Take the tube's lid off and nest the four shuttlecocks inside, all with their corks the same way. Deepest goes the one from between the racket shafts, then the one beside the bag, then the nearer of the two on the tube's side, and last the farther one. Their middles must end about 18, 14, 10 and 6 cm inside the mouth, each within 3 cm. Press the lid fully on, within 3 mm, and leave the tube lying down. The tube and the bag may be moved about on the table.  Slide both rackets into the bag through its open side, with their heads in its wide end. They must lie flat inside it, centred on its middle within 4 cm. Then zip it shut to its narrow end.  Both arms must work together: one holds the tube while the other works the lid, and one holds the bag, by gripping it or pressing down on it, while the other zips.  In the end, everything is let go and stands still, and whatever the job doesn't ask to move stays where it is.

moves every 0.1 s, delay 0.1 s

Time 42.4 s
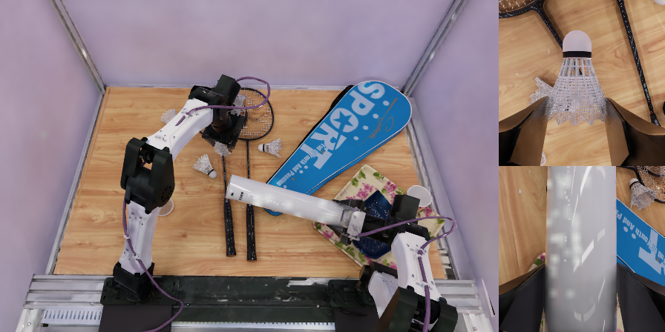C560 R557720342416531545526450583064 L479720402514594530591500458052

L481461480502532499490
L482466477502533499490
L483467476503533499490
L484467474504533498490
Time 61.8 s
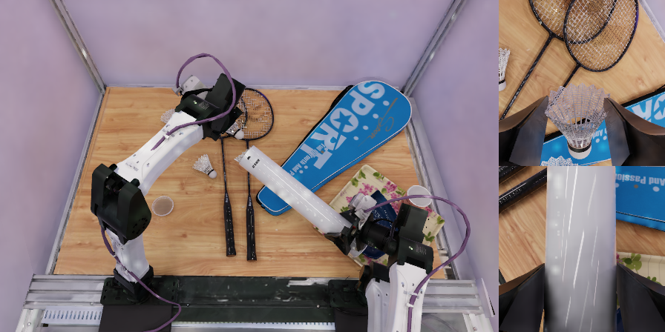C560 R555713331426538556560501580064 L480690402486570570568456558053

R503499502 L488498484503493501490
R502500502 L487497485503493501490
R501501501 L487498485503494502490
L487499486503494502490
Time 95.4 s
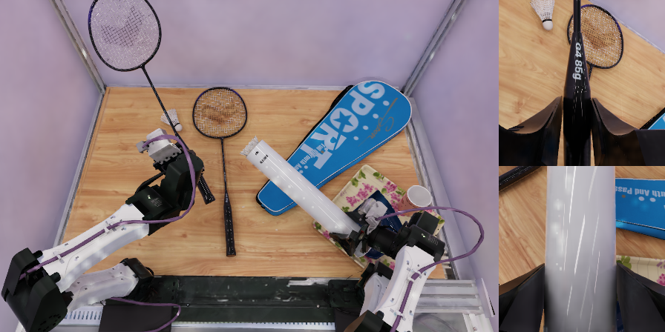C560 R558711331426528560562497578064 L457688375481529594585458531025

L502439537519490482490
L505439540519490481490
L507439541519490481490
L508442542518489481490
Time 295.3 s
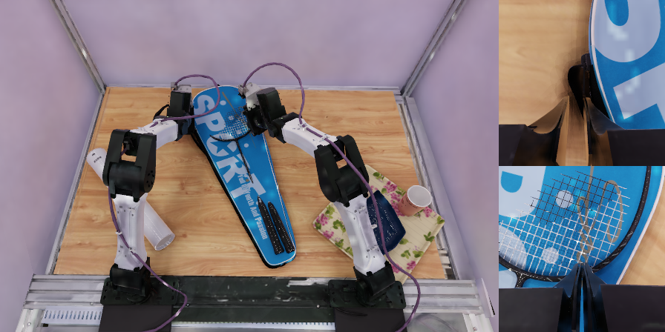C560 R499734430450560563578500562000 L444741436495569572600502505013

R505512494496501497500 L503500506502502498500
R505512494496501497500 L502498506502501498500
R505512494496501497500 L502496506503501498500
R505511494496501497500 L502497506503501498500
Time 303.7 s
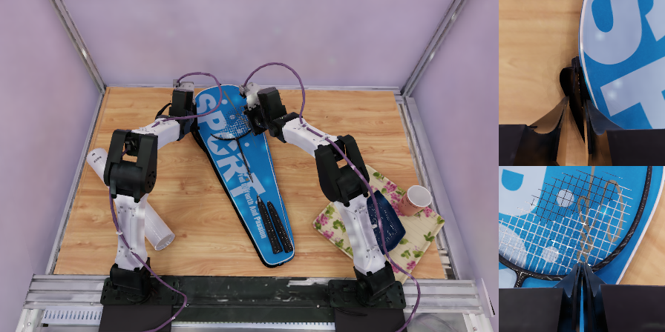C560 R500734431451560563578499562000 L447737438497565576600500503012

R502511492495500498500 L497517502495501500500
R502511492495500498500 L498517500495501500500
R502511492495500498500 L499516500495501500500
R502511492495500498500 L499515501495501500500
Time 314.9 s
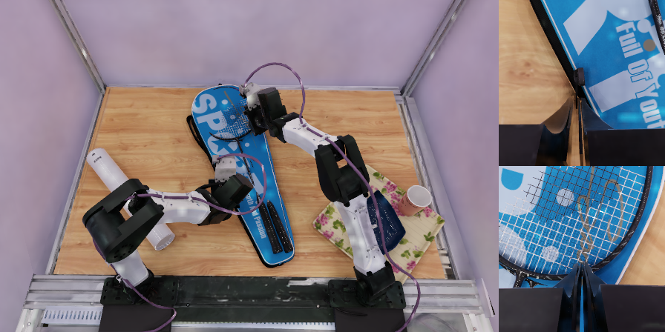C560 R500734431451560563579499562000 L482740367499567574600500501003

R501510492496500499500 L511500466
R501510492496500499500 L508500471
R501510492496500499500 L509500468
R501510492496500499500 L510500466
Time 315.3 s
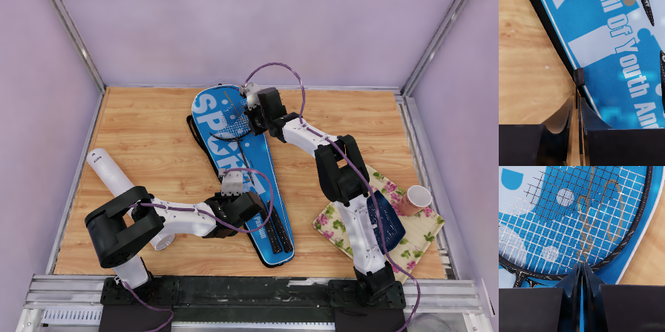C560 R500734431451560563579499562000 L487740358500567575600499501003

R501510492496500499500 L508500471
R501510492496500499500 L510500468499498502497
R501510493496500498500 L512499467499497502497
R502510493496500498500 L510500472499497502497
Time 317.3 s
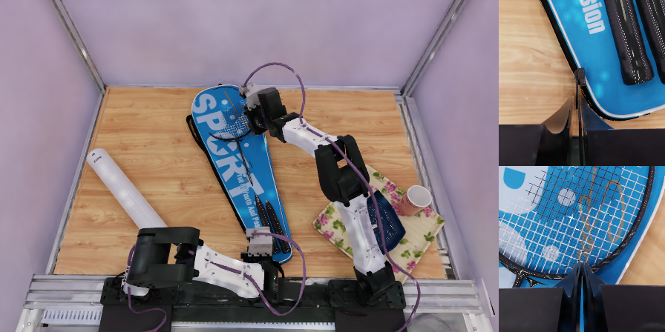C560 R500734431450560562578499562000 L504740317498566575600500502003

R502510493496501498500 L506499488
R502510493496501498500 L506499488
R502510493496501498500 L507499487
R502510493496501498500 L508499486
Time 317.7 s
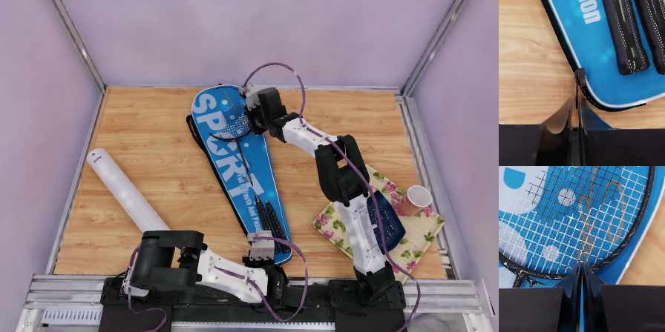C560 R500734431450560562578499563000 L505740315498565576600501503003

R502510493496501498500 L508499486
R502510493496501498500 L508499486
R502510494496501498500 L508499487
R502510494496501498500 L508499487497501499497
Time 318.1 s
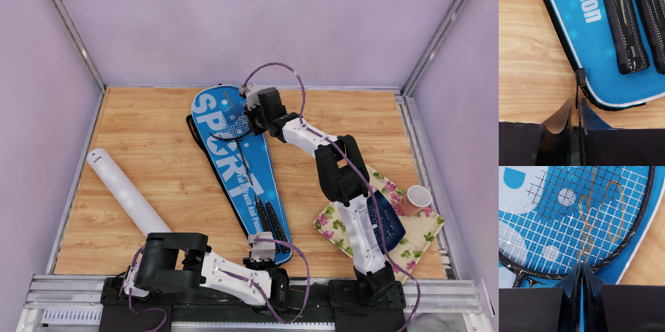C560 R500734431450560562578499563000 L505740314496564577600502504004

R502510494496501498500 L508499487496501499497
R503510494496501498500 L508499487496501499497
R503510494497501498500 L509499488496501498497
R502510495497501498500 L508499490497501498497
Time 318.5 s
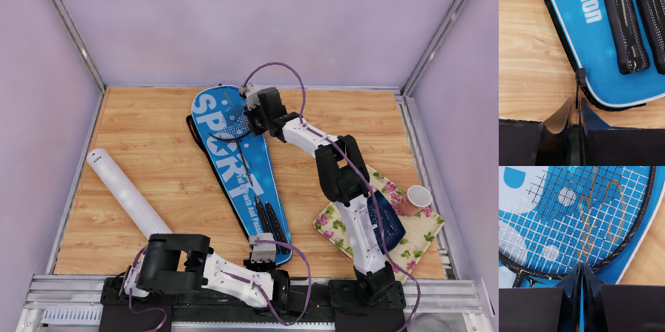C560 R500734430450561562578500563000 L505740314494564577600503505004

R502510497498501498500 L508499491496501498497
R502510497498501498500 L508499492496502498497
R502510497498501498500 L508499492496502497497
R502510497498501498500 L508499492496502497497
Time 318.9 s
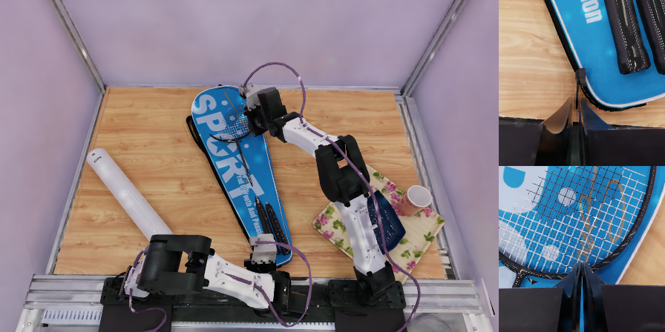C560 R500734430450562561578500563000 L505740313494564577600503505004

R502510497498501498500 L507499492496502497497
R502510497498501498500 L507499492497501497497
R502510497498502498500 L507499492497501497497
R502510498 L507499493497501497497
R502510498 L507499493497501497497
R502510498 L507499494497501497497
R502510498 L507499494497501497497
R502510499 L507499494497501497497
R502510499 L507499494497501497497
R502510499 L507499494497501497497
R502509499 L507499494497501497497
R502509499 L507499494497501497497
R502510499 L508499491497501497497
R502510499 L510499489497501497497
R502510499 L511499487497501497497
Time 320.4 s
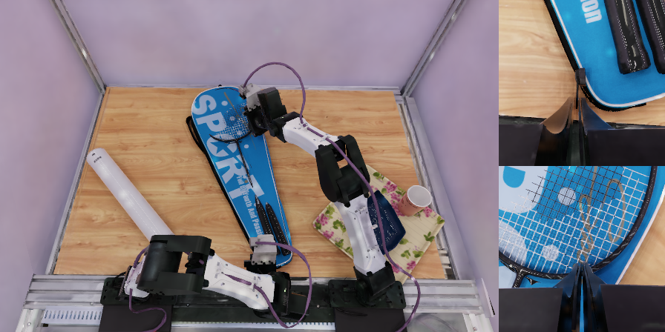C560 R500734429450562560577501563000 L505740313494564577600503505004

R502510500 L512499485497501497497
R502510501 L510500487497501497497
R502510502 L509500489497501497497
R502510503 L508500490497501496497
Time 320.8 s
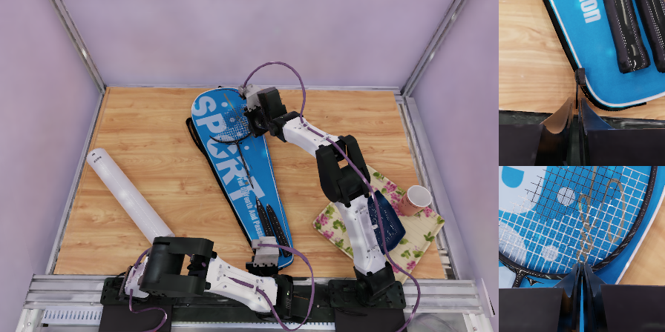C560 R500734428450563559577501564000 L506740311494564577600504504004

R502510504 L508500491497500496497
R502510504 L508500491497500496497
R502510504 L509500491497500496497
R502509504 L509500491497500496497
R502510504 L509500491497500496497
R502510504 L508500491497500496497
R502509504 L508500491497501496497
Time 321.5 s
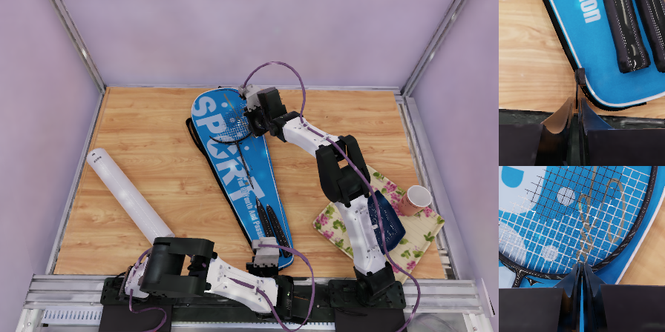C560 R500734428450564559577501564000 L506740311494564577600504504004

R502509504 L508500491497501496497
R502509504 L508500491497501496497
R502510504 L508500492497500496497
R502509504 L506499493497500496514
R502509505 L504497495497500496505
R502509505 L502496497497501496507
R502509505 L501491512502499495500
R502494504501502499514 L502483516505498494500
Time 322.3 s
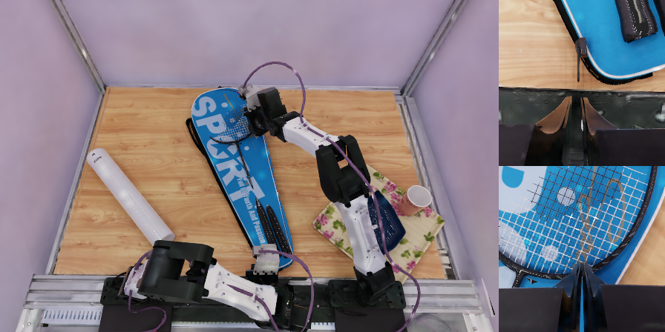C560 R500734428450564559577501564000 L506741304495570571600506501011

R503479503501502499506 L503477513506498494500
R504465503 L502474510506498495500
R504464503502502499500 L504476511507497495500
R513451491503502501510 L506458516506498493500
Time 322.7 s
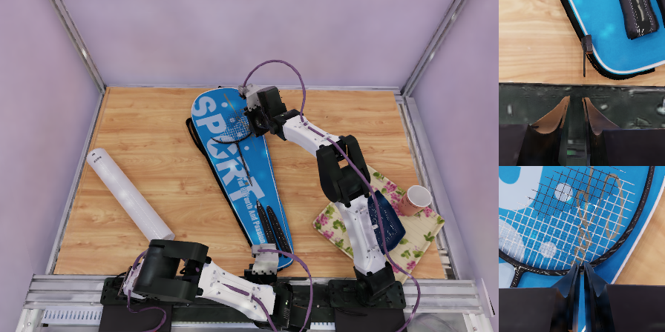C560 R502734427453568557578501563002 L505738303494570571600508500011

R522437482506501503511 L504442523505498493500
R529432475507501504523 L496440534503500493509
R519433490511500506516 L497453533503500494509
R510426501517499509511 L488466541502501497506
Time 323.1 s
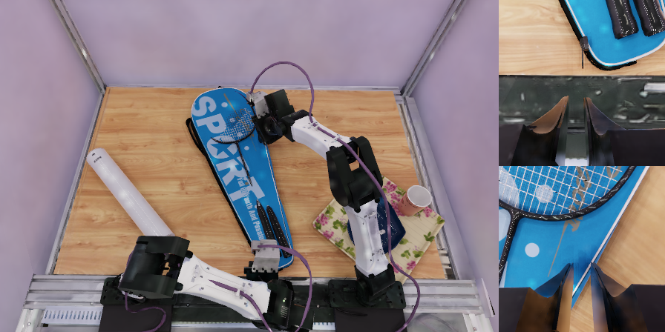C560 R512734414460578549579503561021 L505726303499573569600503498016

R493424517522498512500 L489485536504500500500
R486424521523498512500 L492494531505500500500
R480424530524498513500 L497497525506499498500
R477425534525498514500 L501499522507499497500
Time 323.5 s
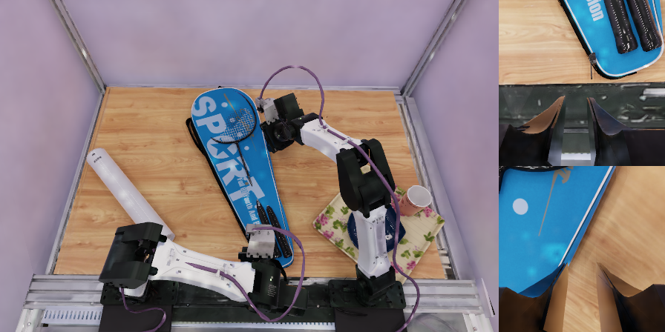C560 R519734408463581545580504560027 L502720307499575566600505496020

R477425534525498514500 L502499522507497496500
R477425535525498514500 L503498523507497495500
R477426534525498513500 L503497521507497495500
R478432533524498513500 L504495517507498495500
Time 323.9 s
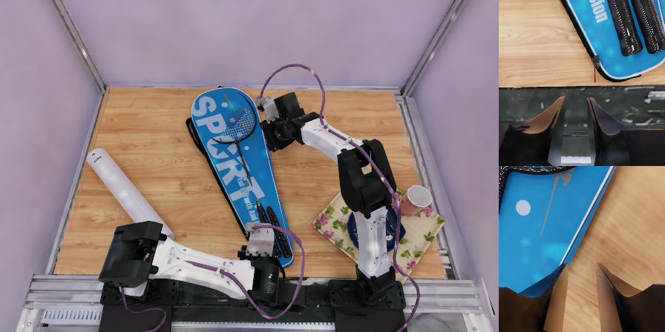C560 R518730409461579548580503560027 L501721309498575566600505497020

R490438521521498511500 L498487520504502496500
R495454514516498509500 L496487517502503498500
R508468498511499506516 L486484524498505500508
R520483487506500503516 L483483526495507501508
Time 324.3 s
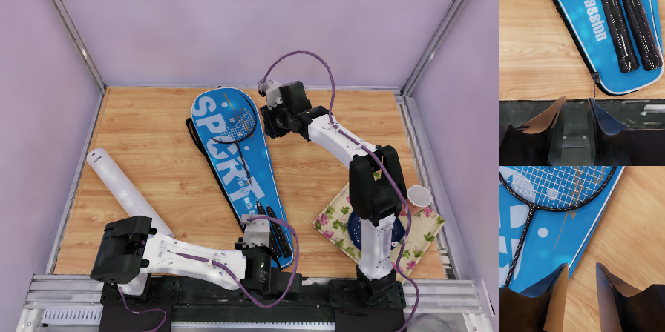C560 R516712412453566558579501562031 L500717315502574568600500497021

R529493478503500501512 L477486528493510503506
R522495486503500500500 L483491519492509503500
R512497496504499501500 L485493517490512503508
R502502503503499500500 L485494516488513504508
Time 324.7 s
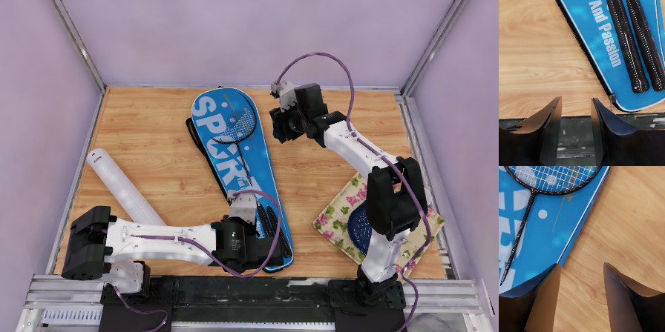C560 R523708406453566559579501561043 L493712324504576565600500493028

R499511503 L482495520487513504506
R500513504 L487495514489511503500
R500514504 L492496508490513502508
R500513504 L496500504490513502508
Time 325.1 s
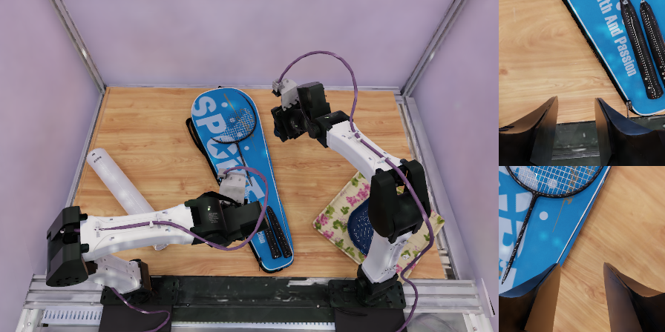C560 R524706406453565560579501562043 L486708332506581558599502486037

R500512504 L496500505491511501506
R499509505 L496499506492509500500
R499506506 L499499503493508500500
R499506505 L502499502493507499500
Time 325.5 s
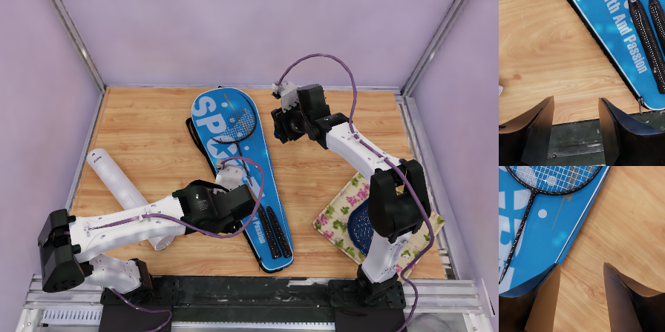C560 R524708406453564560579500562043 L482707335508584554598503481043

R500506503 L503499502493506499500
R500505501 L504498502494506498500
R501502500 L504496502495506498500
L505495502495505497500
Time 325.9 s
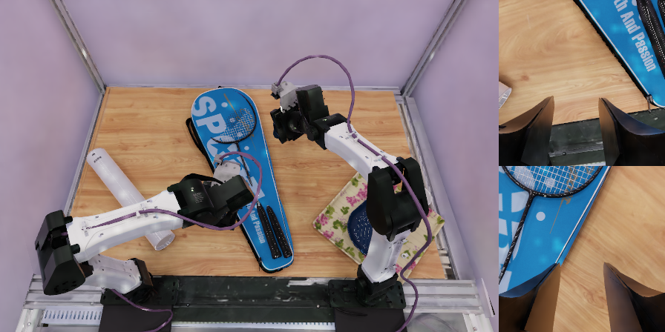C560 R523709407453564560579500562043 L480707337508586550597505477043

L508494501496504496500
L509495499497503496500
L511495498497503496500
L511494498498503496500
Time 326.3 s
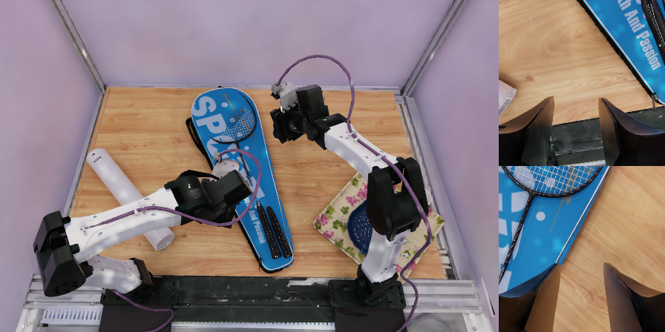C560 R523709407453564560579500562043 L479707338508587548597505475043

L511494498498502496500
L511494498498502496500
L511494499498502496500
L509495500499501497500
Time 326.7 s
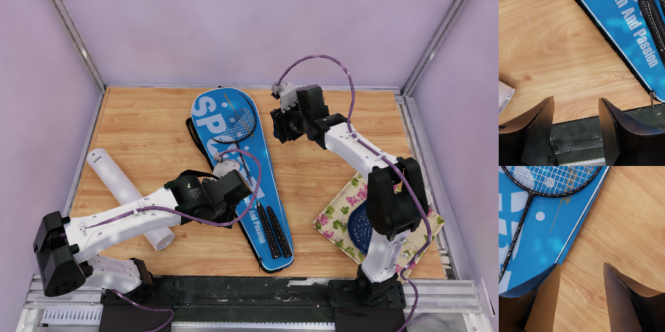C560 R523709407453564560579500562043 L480707338510588547597503474043

L506499500
L502502500
L501503500
L501502500
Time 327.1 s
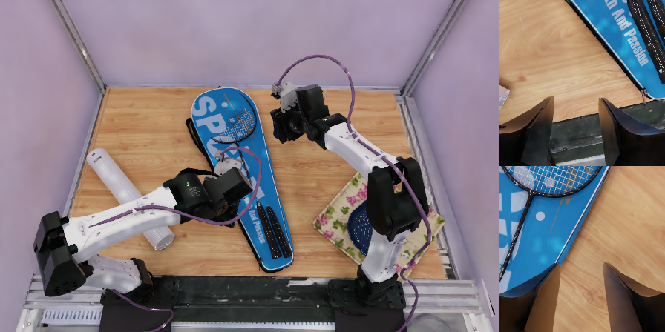C560 R523709407453564560579500562043 L481706337512588546596501473043

hold
hold
hold
hold
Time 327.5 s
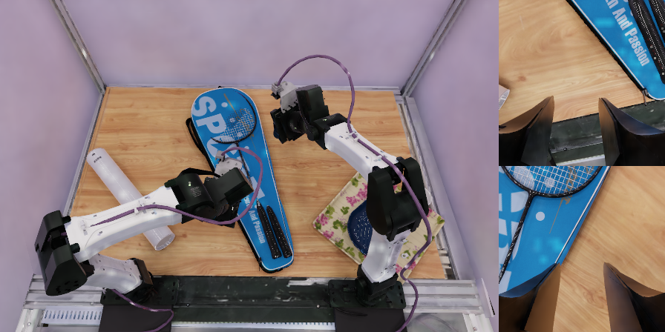C560 R523709407453564560579500562043 L481706337512588546596501473043

hold
hold
hold
hold
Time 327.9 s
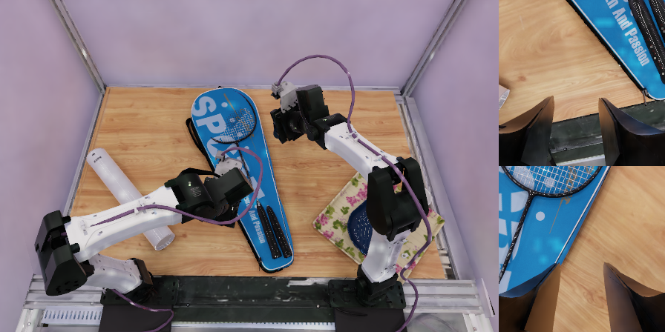C560 R523709407453564560579500562043 L481706337512588546596501473043

hold
hold
hold
hold
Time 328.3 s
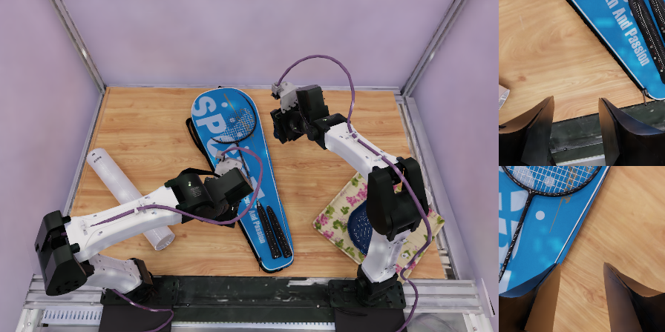C560 R524710407453565560579500562043 L481706337512588546596501473043

hold
hold
hold
hold
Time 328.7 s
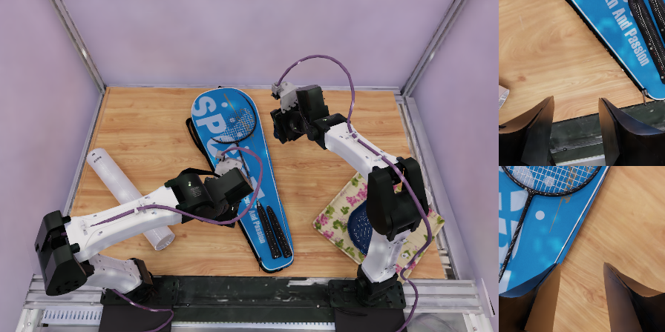C560 R524710407453565560579500562043 L482706337512588546596501473043

done
